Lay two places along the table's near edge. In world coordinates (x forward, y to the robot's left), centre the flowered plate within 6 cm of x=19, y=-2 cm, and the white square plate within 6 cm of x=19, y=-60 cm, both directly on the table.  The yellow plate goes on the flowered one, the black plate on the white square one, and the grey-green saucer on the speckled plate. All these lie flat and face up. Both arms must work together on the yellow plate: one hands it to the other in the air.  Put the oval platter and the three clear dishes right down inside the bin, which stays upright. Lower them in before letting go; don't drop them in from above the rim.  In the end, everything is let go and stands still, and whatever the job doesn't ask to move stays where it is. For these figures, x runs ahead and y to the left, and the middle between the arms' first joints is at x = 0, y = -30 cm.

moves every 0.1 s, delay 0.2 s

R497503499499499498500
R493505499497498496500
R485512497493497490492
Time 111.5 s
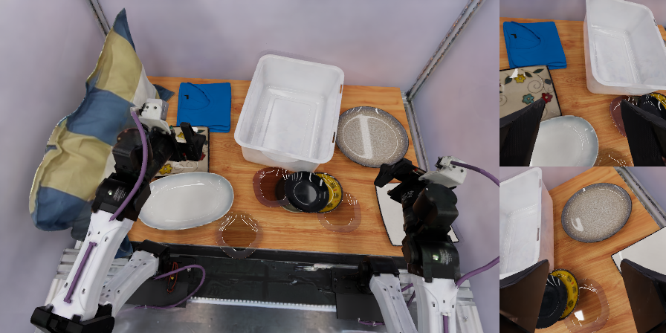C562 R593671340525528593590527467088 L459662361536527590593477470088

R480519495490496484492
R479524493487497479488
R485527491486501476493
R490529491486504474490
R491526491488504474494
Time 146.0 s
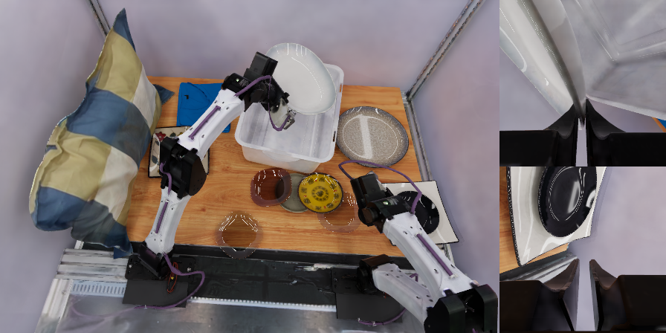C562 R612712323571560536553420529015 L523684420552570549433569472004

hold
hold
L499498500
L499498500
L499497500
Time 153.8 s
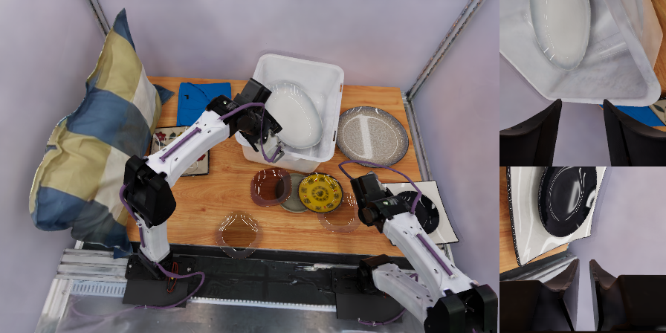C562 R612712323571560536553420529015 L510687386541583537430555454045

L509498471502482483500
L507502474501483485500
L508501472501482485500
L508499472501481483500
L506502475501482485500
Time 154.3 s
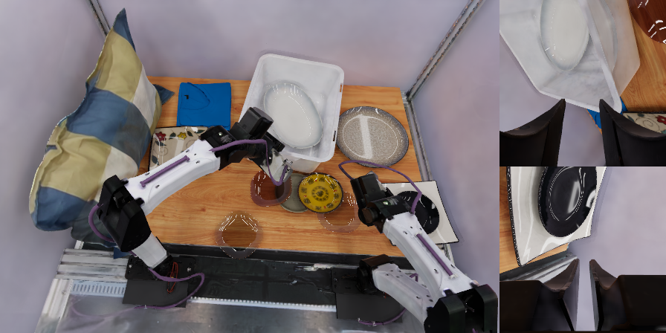C562 R612712323571560536553420529015 L513685371548575545447566447038

L506502472501482485493
L506499472501480483493
L505502475501481485495
L504502472501481484500
L504501472501479484500
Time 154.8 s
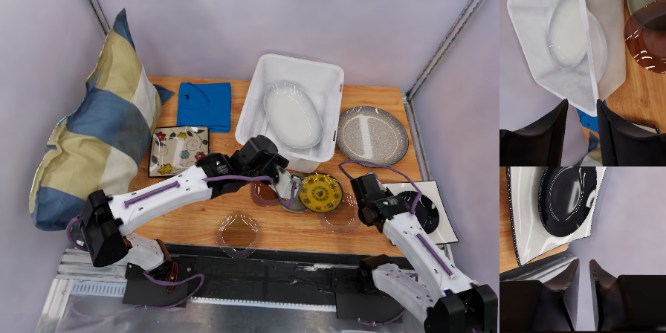C562 R612712323571560536553420529015 L515683356553565554467575442031

L502503476501480486500
L503510474501480485494
L500518475501478485494
L498520482501481488500
L498527487501482490500
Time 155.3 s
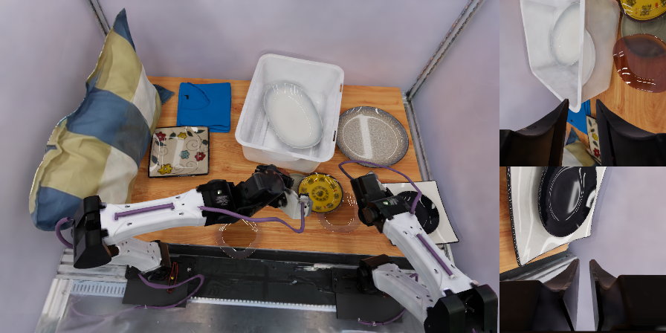C562 R612712323571560536553420529015 L517681342554556563489579440028

L496534494501482491500
L495540496501483493500
L497548495501486496500
L498552498501488497500
L497556500501489498500
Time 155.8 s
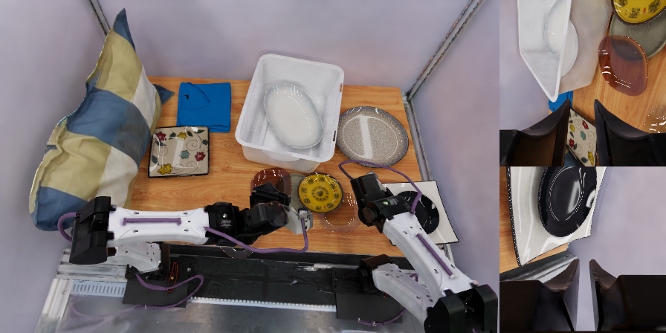C562 R612712323571560536553420529015 L516690335549550571505580440026

L498545501501491498500
L499542501501491498500
L499538501501491497500
L498541500501491498500
L495541500501492500500
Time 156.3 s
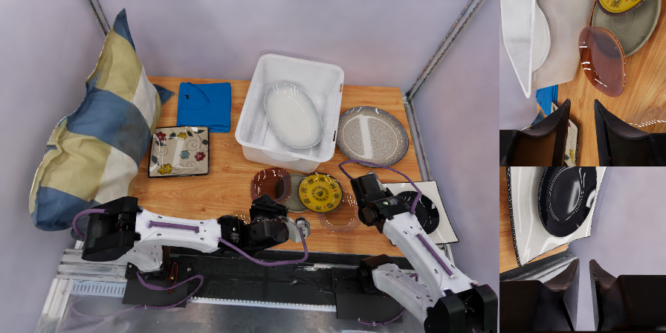C562 R612712323571560536553420529015 L515705334545549575510580441026

L495535500501493500500
L496524501501494499500
L495521501501494499500
L495521501501495500500
L493524501501495501500
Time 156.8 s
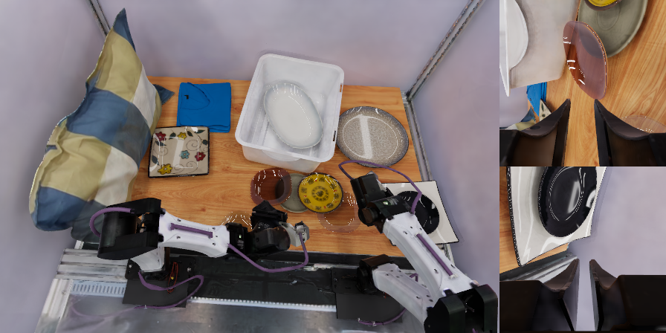C562 R612712323571560536553420529015 L515715333542549576514580441026

L492526501501495503500
L492525501501495503500
L493524501501495502500
L492523501501495502500
L492520501501496502500
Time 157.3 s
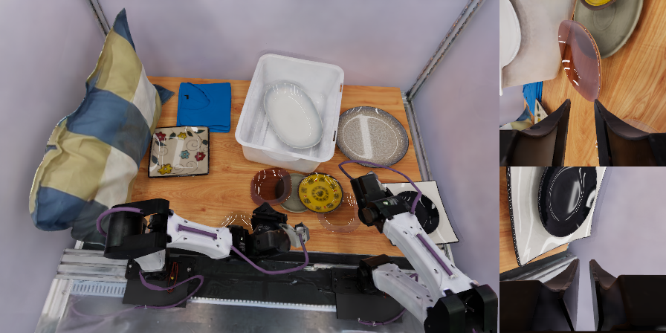C562 R612712323571560536553420529015 L515718332541548577516580442026

L492517502501496503500
L492515502501496503500
L492515502501496503500
L492515502501496503500
L492514502501496503500
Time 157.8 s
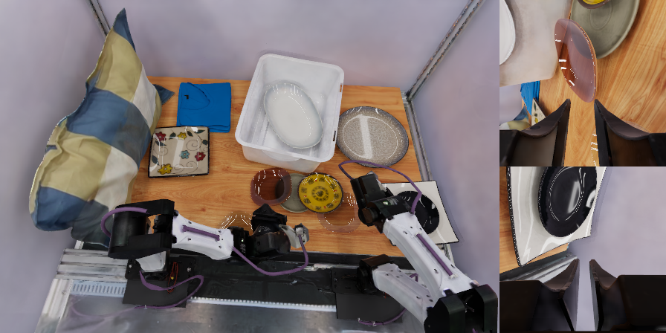C562 R612712323571560536553420529015 L515720332541548578517579442026

L492513501501497503500
L494508501
L497502501
hold
hold
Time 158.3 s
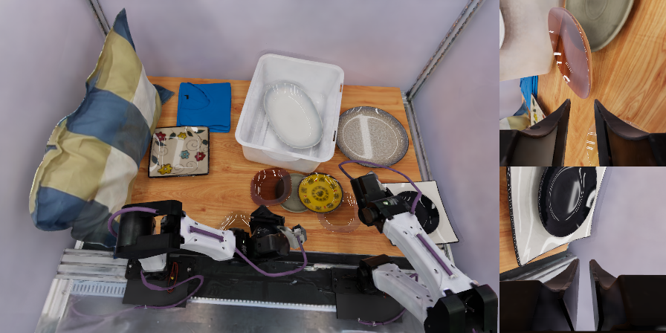C562 R612712323571560536553420529015 L513724333537548579516581443026

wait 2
L501502501
L502504502499500499500
L503508505499499497500
L503512507499499496500
L504514509499499495500
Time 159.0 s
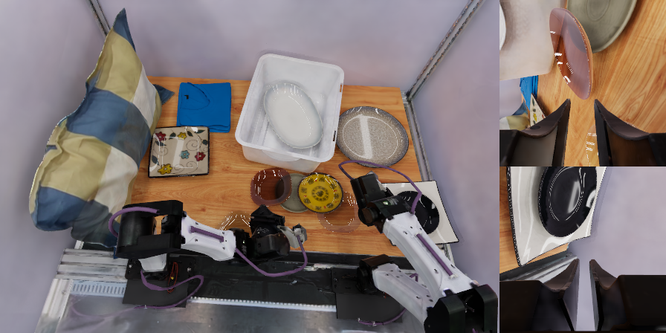C562 R612712323571560536553420529015 L514724333538548580518581443026

L504514511498498494500
L507512513498499494500
L510510514498500495500
L511510515498501496500
L512510517499502498500
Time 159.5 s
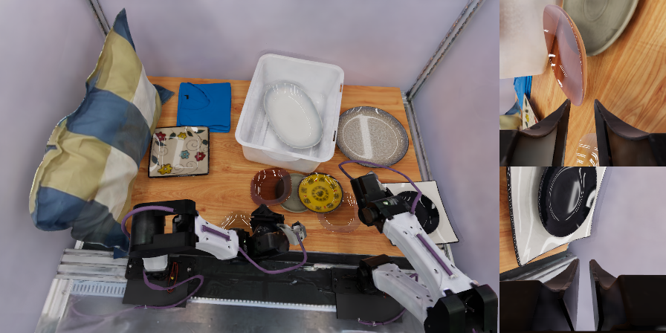C562 R612712323571560536553420529015 L514728336537546581523580444026

L513507516499503499500
L514505515499503499500
L513501510499504499475
L513498507499504499475
L513496505499504499485
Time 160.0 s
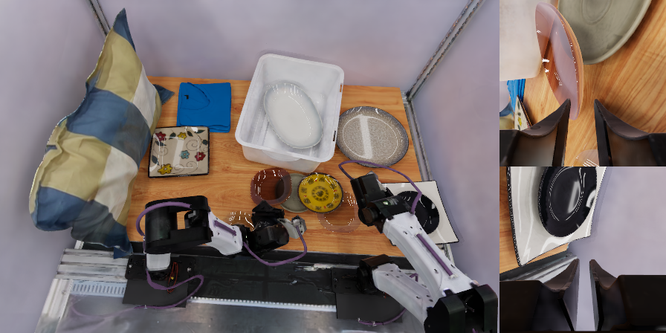C562 R612712323571560536553420529015 L515733341536546581526579444020

L512500502497504499495
L512501501497504499495
L512501501497504499495
L510496497497504499496
L506492493497504500496
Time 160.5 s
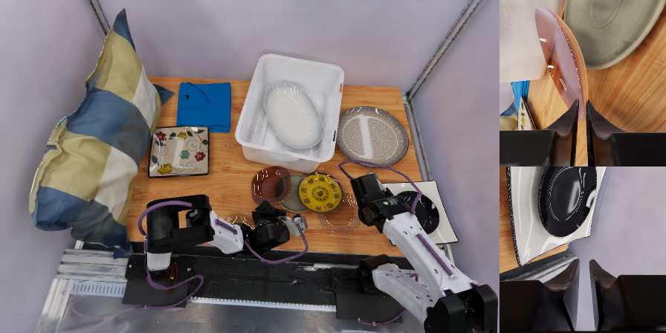C562 R612712323571560536553420529015 L516731342535544583527580446005

L501481485497504501497
L498469480497504501497
L496463477498502500497
L495461477
L495471486
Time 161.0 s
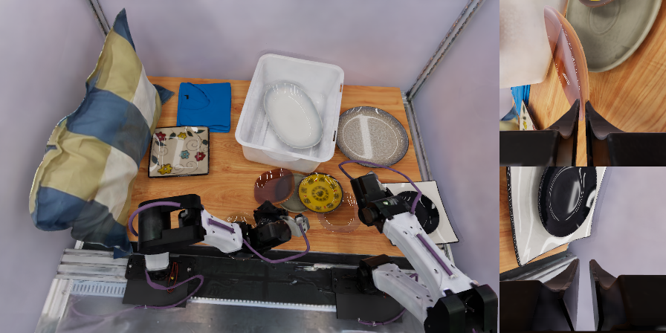C562 R612712323571560536553420529015 L517727340539547579523578442004

L493481494502497500497
L492486500503496500497
L493486502503496499497
L495485502504496498497
L496484502504496497497
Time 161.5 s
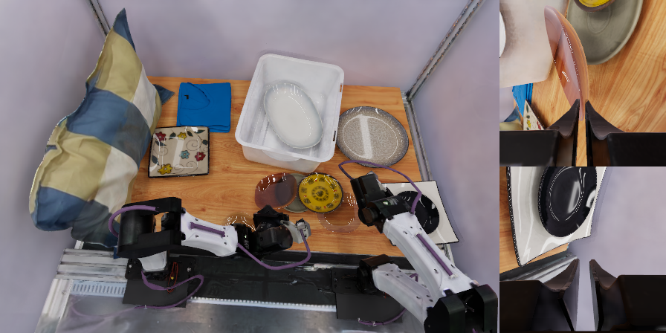C562 R612712323571560536553420529015 L517723335540550577520577439004

L498484502504496496497
L499487502503497497497
L500492501502498498497
L500497501
hold
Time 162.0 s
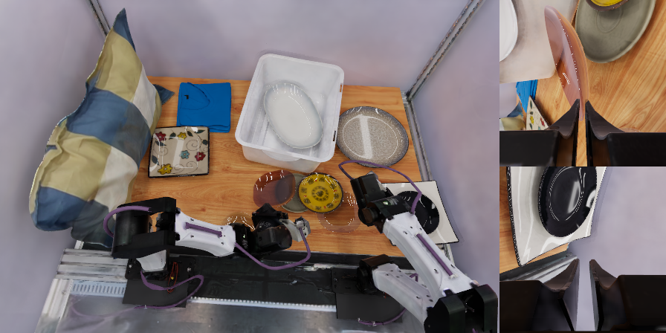C562 R612712323571560536553420529015 L516719335539547579524578442004

hold
hold
hold
L499496494
L497491488
L495474478
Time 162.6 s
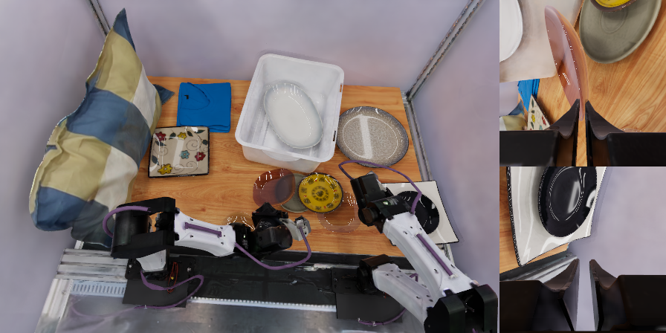C562 R612712323571560536553420529015 L515719335538546580525578443004

L492459471500501500497
L492443478501502502497
L491436489501503506497
L491440506501505510497
L491447515502507514497
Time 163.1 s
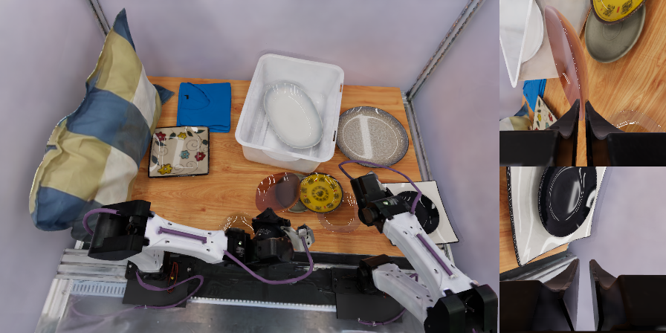C562 R612712323571560536553420529015 L517704326545545578525577441004

L494468528502510517497
L499483536501513518497
L503496535500514516497
L509503536500516514497
L516504536500518511497
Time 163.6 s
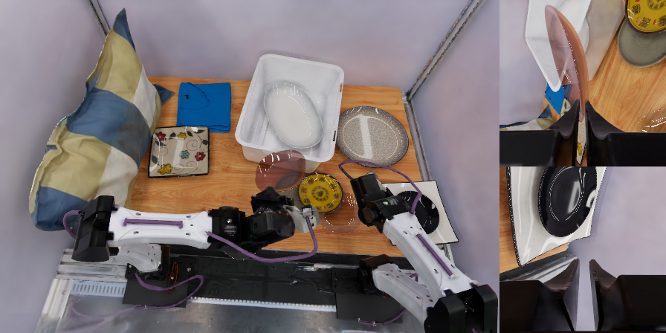C562 R612712323571560536553420529015 L516683334544545577518580443004

L521504540500519508497
L522503530501516505497
L525504531501517504497
L526505533501518504497
L528503542501518503497
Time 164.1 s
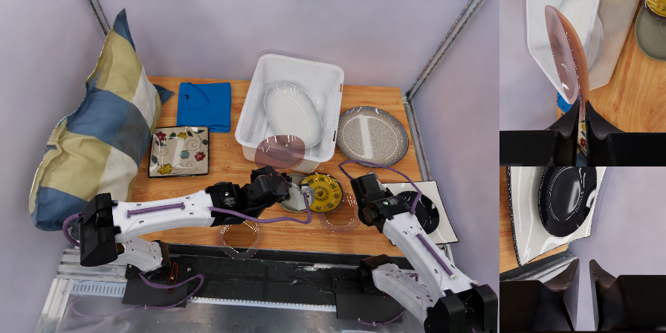C562 R612712323571560536553420529015 L516684349546551572502581441004

L523502535501515502497
L525501533502516502497
L526501533502518502497
L527501542502518502497
L521502536502514501497
